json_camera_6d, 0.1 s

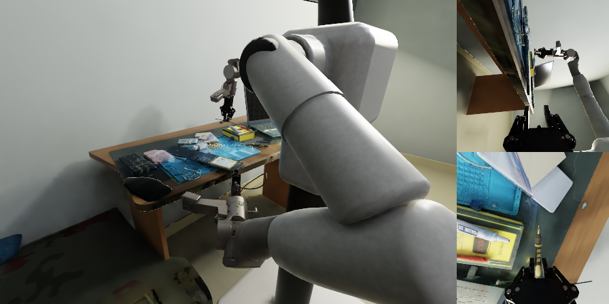R -11 -185 1197, -12 87 48, -80 -37 48, 15. L 24 82 699, 3 -43 90, 4 -90 -43, 30. Camera 381, 0 -92 -40
{"right": {"position": [-0.011, -0.185, 1.197], "rotation": [-0.590, 0.323, -0.740, -0.798, -0.370, 0.475], "gripper": 0.015}, "left": {"position": [0.024, 0.082, 0.699], "rotation": [-0.999, -0.045, 0.007, 0.038, -0.904, -0.427], "gripper": 0.030}}

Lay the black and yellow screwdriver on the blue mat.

{"right": {"position": [-0.012, -0.186, 1.195], "rotation": [-0.588, 0.324, -0.741, -0.799, -0.370, 0.473], "gripper": 0.006}, "left": {"position": [0.024, 0.082, 0.699], "rotation": [-0.999, -0.045, 0.006, 0.038, -0.904, -0.427], "gripper": 0.032}}
